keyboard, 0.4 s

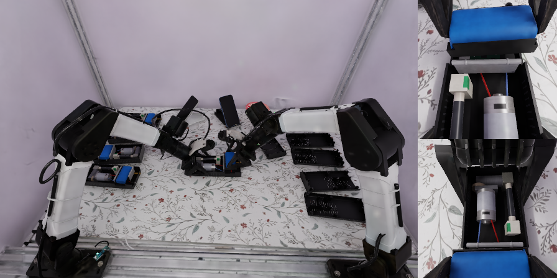R 70 575 533, -69 72 -1, 3 5 100, 73. L -19 620 540, 78 62 -4, -5 0 -100, 84. Camera 643, -1 67 74, 100 1 0

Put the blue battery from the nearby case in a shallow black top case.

R> f1 s1 x16 L> x14
